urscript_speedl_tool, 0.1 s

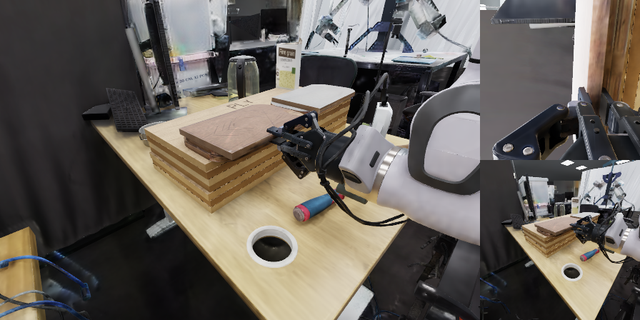R 61 196 433, -68 0 74, 0 100 0, 15. Camera 357, -2 50 86, 100 4 0

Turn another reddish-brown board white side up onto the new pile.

speedl(in_tool([-0.001, -0.100, 0.000, 0.00, 0.00, 0.00]), a=5)
rq_move(255)
